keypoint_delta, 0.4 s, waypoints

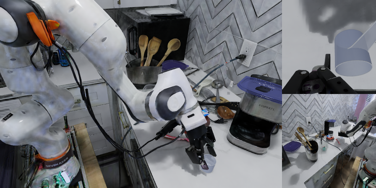R 233 533 357, 44 82 -37, 66 -1 75, 64. Camera 574, 0 57 82, 100 1 0

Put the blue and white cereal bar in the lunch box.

R476439541503501501496505519
